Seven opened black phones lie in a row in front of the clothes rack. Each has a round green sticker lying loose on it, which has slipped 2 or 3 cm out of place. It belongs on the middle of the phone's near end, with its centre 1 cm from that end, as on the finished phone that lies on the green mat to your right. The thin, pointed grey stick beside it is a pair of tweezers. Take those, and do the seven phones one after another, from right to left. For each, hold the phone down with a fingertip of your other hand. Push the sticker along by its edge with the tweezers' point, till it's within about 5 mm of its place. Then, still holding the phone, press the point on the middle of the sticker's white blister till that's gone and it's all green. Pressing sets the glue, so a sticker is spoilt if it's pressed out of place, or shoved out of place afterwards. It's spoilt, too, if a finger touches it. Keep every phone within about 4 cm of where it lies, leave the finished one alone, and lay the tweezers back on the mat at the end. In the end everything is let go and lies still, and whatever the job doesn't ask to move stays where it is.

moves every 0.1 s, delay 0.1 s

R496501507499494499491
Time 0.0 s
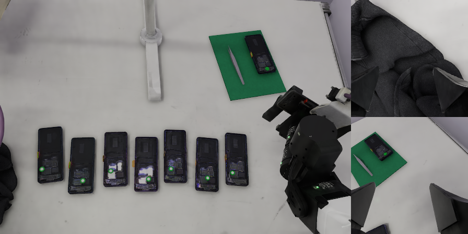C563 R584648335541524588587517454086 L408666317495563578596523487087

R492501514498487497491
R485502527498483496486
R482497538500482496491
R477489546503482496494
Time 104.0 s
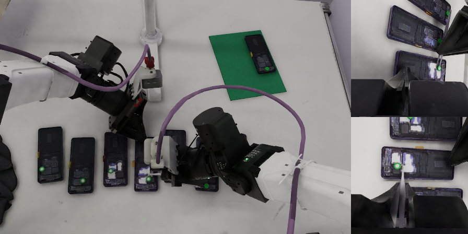C563 R510673302425566505496488599008 L502674322582551474511441420000

R502502499 L498508497497500502500
R502502499 L498508497497500502500
R502502499 L498508497497500502500
R502502499 L498508497497500502500
R502502498 L498508497497500502500
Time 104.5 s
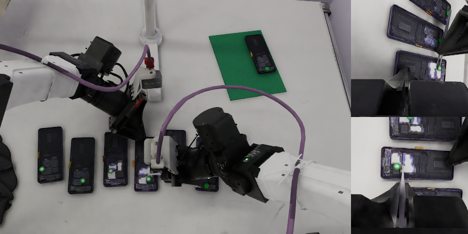C563 R510673302424565505496488599008 L502674322582551474511441420000

R501502498 L498508497497500502500
R501502498 L498508497497500502500
R501501498 L498508498498500503500
R501501498 L499508498499500503500
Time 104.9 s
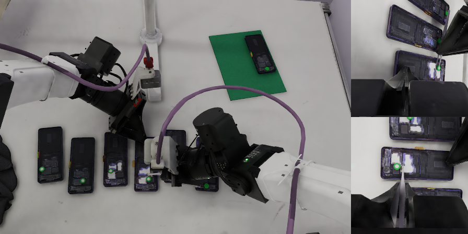C563 R510673302424565505496488599008 L502674322583549473510440421000

R501501498 L498508499500500503500
R501502498 L497507500500499503500
R501501498 L497507500500499503500
R501501498 L497507500500499503500
R501501498 L498507500500500503500
R501501498 L498506500
R501501498 L498506500
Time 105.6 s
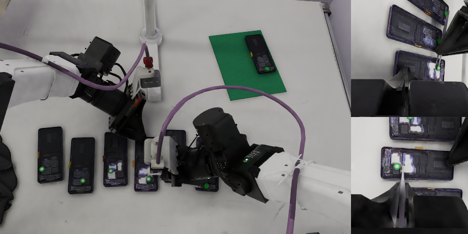C563 R510673302424565505496488599008 L502674322583548472510439422000

R501501498 L498506500
R501501498 L498506500
R501501498 L498506500
R501501498 L498506500
R501501498 L498506500
R501501499 L498506500
L498506500
R501501497494504500493 L498506500
R500501495489508500493 L498506500
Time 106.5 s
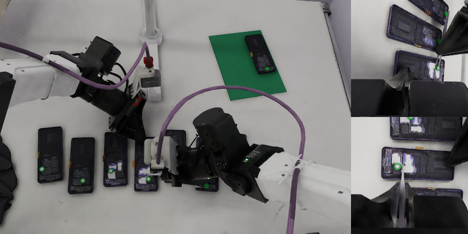C563 R510673302424565504496488599008 L502674322583548472510438422000

R499501493485512501493 L498506500
R499501493483514501493 L498506500
R499500493483514500493 L498506500
R499500494484514500493 L498506500
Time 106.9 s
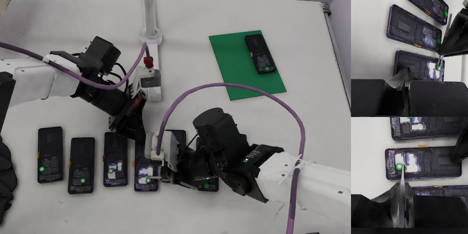C563 R510673300424565503506501600008 L502674322583548472510438422000

R499500494485513500493 L498506500
R498500495486513500493 L498506500
R498499496487512500493 L498506500
R498499497489511501493 L498506500
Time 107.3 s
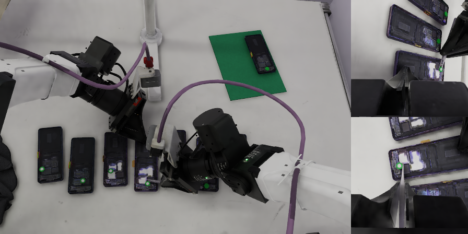C563 R510673298425566503518516597008 L502674322583548472510438422000

R498499498491509501493 L498506500
R497499499493507501493 L498506500
R497499501496505501493 L498506500
R497499502499503501493 L498506500
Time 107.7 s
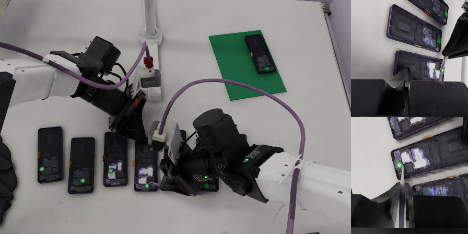C563 R510673297425566502526526593008 L502674322583548472510438422000

R498499503 L498506500
R498499504 L498506500
R498499504 L498506500
R498499504 L498506500
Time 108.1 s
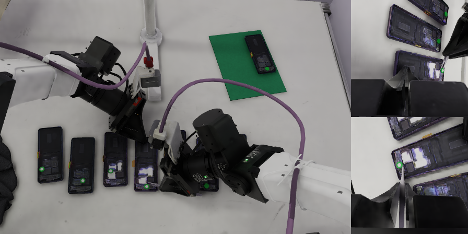C563 R510673297425566502527528592008 L502674322583548472510438422000

R498499504 L498506500
R498499504 L498506499
R498499504 L498506500
R498499503 L497506500
R499499503 L497506500
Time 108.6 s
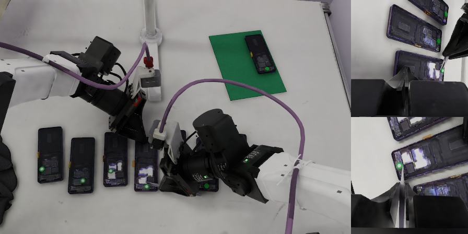C563 R510673297425566502527528592008 L502674322583548472510438422000

R499499503 L498506500
R499499503 L498506500
R499499503 L498506500
R499499502 L497506500
R499499502 L498506500
L498506500
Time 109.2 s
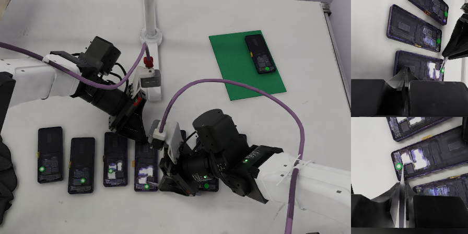C563 R509673297425566503527527592008 L502674322583548472510438422000

L498506500
L498506500
R500499502505496500493 L499503500501500501500
R500500504509492500493 L500501501500500500500
R500497505510492501493
R499494505509494501493
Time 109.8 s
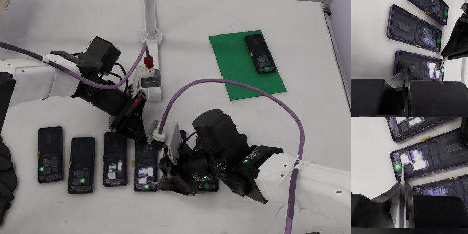C563 R509673298425566503525524594008 L502674322583548472510438422000

R498491505507497502493
R498490504506498502493
R498490503505498502493 L499502501
R498490503504498502493 L499502501
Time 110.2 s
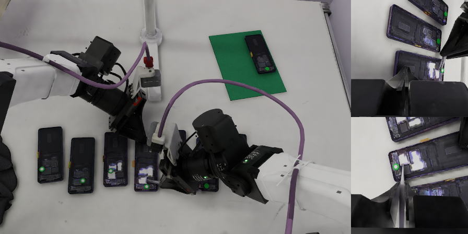C563 R510673298425566504523520595008 L502674322583548472510438422000

R498491501503498502493
R498491501503498502493
R498491501502498503493
R498491501502498502493
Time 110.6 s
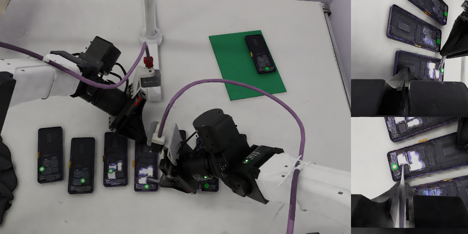C563 R510673299425566505522518596008 L502674322583548472510438422000

R498494500
R498497499
R498498500
R498497500
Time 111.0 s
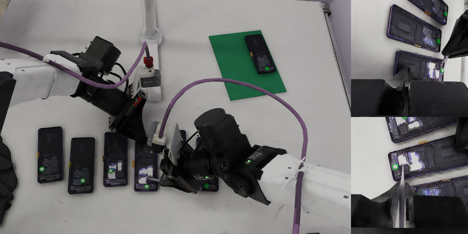C563 R510671299424565505521517596008 L502674322583548472510438422000

R497497500
R497497501
R498497502
R498497502
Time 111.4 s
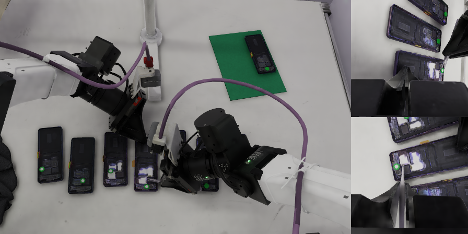C563 R510671298424565505521517596008 L502674322583548472510438422000

R499498501
R499500501
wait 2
R500500499494506500493
R500500497488510500493
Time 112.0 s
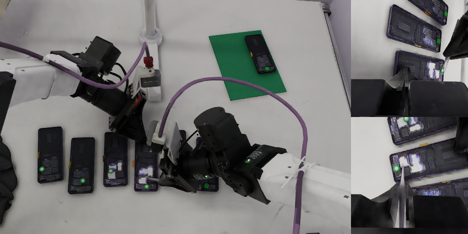C563 R509671299424564505520517596008 L502674322583548472510438422000

R500500495483515500493
R501500494480517500493
R501500493478518500493
R501501493477519499493
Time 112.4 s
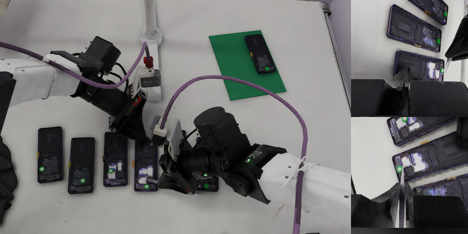C563 R509670298424564505530529591008 L502674322583548472510438422000

R501501493476519499493
R502501493476519499493
R502501496482515499493
R502502498487511499493
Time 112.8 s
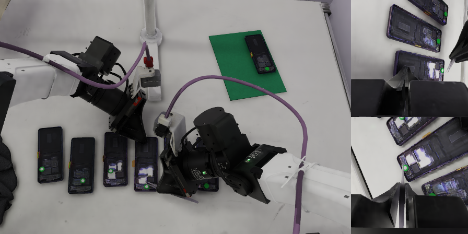C563 R508670296424565504543546578008 L502674322583548472510438422000

R503502500492507499493
R503502501495505500493
R503503502497504499493
R503503502497503499493
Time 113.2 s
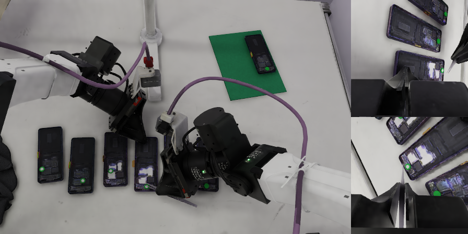C563 R508670295425566503547551572008 L502674322583548472510438422000

R502503502
R502503501
R501503500
R501502500
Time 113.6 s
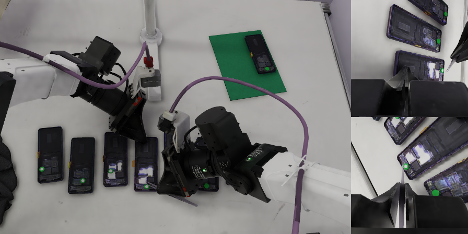C563 R509670296425566504549552570008 L502674322583548472510438422000

hold
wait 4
R500502500
R501505499498500499493
R502507498
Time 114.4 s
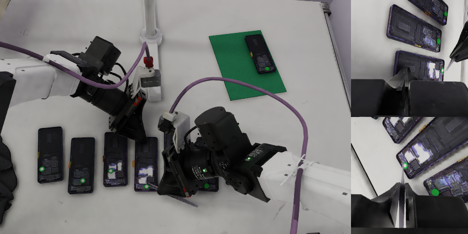C563 R509671295425566503550552569008 L502674322583548472510438422000

R502508498497500498493
R501505499
R500503499
R501503498
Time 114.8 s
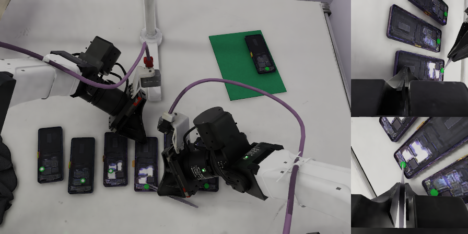C563 R509672295426567502550553568008 L502674322583548472510438422000

R502503498
R502503498
R502503498
R502503498
R502503498
R502503498
R502503498
R502503498
R502503498
R502503498
R502503499
R502503499
R495486502505499505493 L501491502502500499500
R489469506509497511493 L502482504505500498500
R489469506509497511493 L502479504506500497500
R489471507508498510493 L502476505507500497500
